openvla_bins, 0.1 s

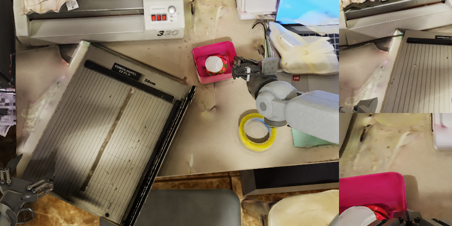R 195 -166 1326, -23 -45 86, 97 -15 18, 3. L -331 119 1118, 21 -61 76, 97 25 -6, 89. Camera 1287, 0 -26 -96

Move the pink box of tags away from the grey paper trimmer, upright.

128 128 125 128 128 128 0 128 128 128 128 128 128 255
